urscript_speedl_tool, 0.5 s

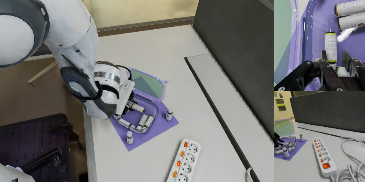R -18 738 500, 58 79 18, -41 48 -78, 28. Camera 779, 0 78 62, 100 0 0

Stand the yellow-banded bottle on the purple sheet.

speedl(in_tool([0.000, 0.000, 0.025, 0.00, 0.01, 0.00]), a=5)
rq_move(166)
